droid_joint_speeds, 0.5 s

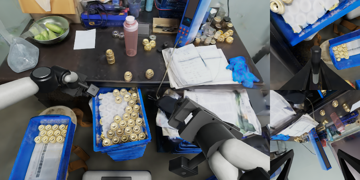R joints 45 68 126 -142 27 -40 -88, 275 -263 287, 77 -2 -63, 33 86 38, 89. L joints -67 44 -69 -100 -14 24 -73, 484 125 25, 7 2 -100, -92 40 -6, 16. Camera 139 -118 619, 52 -1 -86, -1 -100 1

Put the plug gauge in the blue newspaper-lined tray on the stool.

[0.00, 0.00, 0.00, 0.00, 0.00, 0.00, 0.00, 0.01, 0.40, 0.70, 0.07, -0.67, 0.87, 0.95, 0.88, 1.00]
